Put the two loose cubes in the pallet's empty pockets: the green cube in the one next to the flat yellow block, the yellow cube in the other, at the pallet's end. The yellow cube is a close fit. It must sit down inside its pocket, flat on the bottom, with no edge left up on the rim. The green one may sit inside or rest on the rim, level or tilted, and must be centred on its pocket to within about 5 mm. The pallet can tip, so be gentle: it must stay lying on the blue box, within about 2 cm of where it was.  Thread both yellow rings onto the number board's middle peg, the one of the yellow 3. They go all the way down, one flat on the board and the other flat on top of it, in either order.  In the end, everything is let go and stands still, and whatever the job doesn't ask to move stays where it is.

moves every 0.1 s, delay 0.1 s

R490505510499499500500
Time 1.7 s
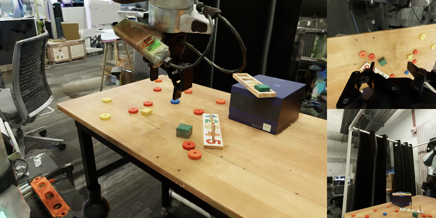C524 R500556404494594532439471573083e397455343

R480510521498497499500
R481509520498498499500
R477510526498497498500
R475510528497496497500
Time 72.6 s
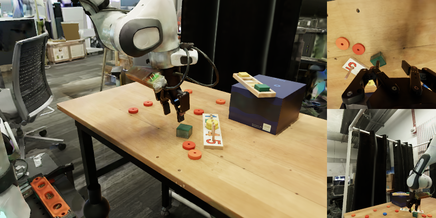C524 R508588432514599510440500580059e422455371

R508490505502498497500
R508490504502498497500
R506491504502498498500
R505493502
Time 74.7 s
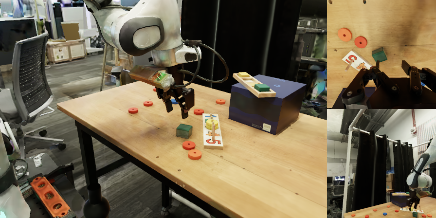C524 R511586433515598515430500572059e422455371

R512505490499475500500
R510506491499476501500
R509507491499476501500
R507509493499482502500
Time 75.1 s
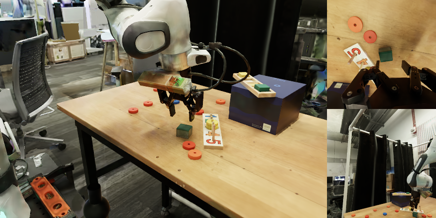C524 R514587430512598518415501553059e424456372

R505512494499487502500
R502514497499492502500
R500514498499496501500
R500511499
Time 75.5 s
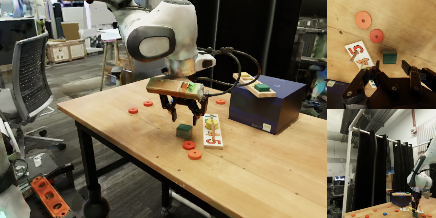C524 R515590428509598519409500541059e427457373

R501509500
R502509500
R502508501
R502509501
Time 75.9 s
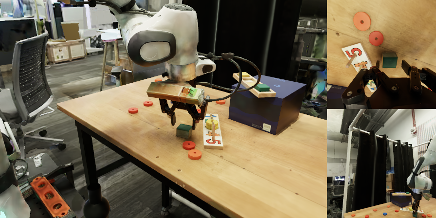C524 R515593428507598519408499540059e429458375

R503509501
R503506501
R503504501
R502502501
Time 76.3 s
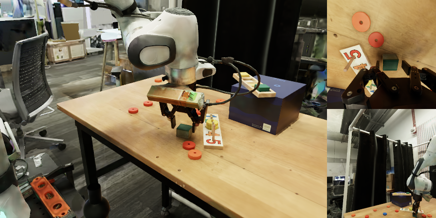C524 R515595428507598519408499540059e430458376

R502500502
R502500502
hold
hold
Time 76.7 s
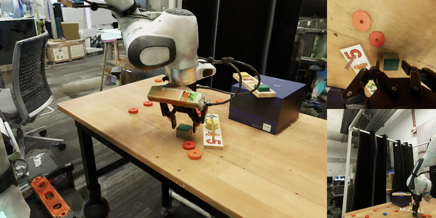C524 R515596428508598519408500540059e430458376

hold
hold
hold
hold
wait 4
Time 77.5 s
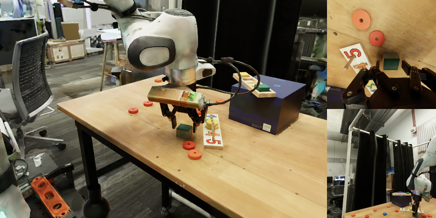C524 R516596428508598519408500540059e430459376

R500500499500500500460
R500500499500500500460
R500500499500500500460
R500500499500500500460
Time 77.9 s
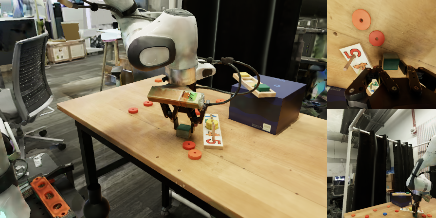C524 R516596428508598519408500540043e430459376

R500500499500500500461
R500500499500500500461
R501488500500500500461
R502477501500501500490
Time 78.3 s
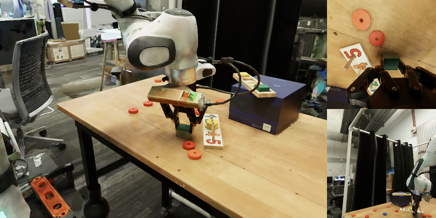C524 R516596428508598519408500540039e430458376

R512461513500507500490
R520448524499514501490
R527444531499520502490
R532446534499524503490
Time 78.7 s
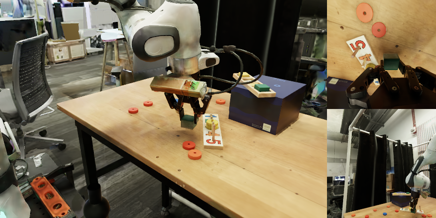C524 R520587433512597519412501547039e429458375

R535454531499526503490
R537461528498527503490
R540467525497527503490
R542472524496527503490
